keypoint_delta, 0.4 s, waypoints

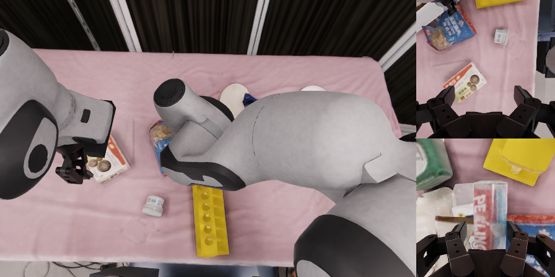R -12 793 279, 19 98 -1, -87 16 -46, 57. L -237 548 180, -1 100 -1, -8 -1 -100, 85. Camera 845, 1 93 36, 100 -1 0

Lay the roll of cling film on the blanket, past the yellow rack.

R502509495497502502489499497
